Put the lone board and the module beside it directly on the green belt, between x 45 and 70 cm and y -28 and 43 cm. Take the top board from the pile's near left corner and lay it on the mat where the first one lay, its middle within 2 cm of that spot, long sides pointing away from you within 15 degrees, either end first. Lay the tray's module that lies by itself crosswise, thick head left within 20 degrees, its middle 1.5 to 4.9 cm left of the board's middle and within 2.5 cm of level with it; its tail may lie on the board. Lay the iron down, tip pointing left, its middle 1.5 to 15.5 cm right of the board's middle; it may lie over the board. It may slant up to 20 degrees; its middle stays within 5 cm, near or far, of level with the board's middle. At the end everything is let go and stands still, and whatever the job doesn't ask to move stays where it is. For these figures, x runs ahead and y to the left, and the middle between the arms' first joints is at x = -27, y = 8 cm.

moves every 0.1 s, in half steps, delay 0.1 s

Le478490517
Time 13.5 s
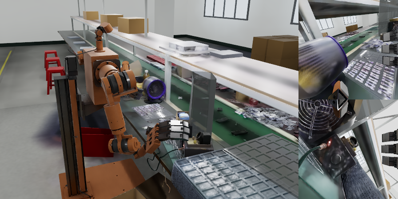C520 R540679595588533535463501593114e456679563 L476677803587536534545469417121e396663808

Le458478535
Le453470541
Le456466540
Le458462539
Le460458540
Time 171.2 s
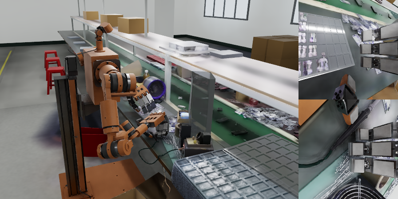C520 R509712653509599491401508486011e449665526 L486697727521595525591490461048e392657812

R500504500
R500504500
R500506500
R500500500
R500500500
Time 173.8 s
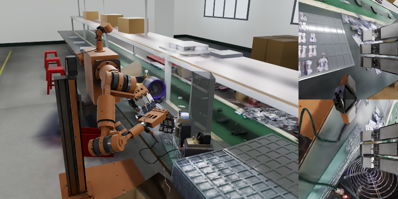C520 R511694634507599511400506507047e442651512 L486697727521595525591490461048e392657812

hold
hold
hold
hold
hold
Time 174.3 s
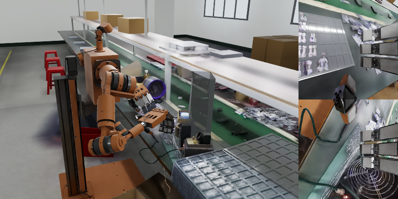C520 R511694634506599511400506507047e442651512 L486697727521595525591490461048e392657812

hold
hold
hold
hold
hold
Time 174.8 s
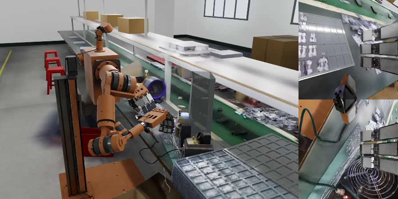C520 R511694634506599511400506507047e442651512 L486697727521595525591490461048e392657812

hold
hold
hold
hold
hold
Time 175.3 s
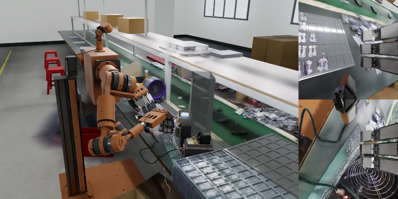C520 R511694634506599511400506507047e442651512 L486697727521595525591490461048e392657812

done
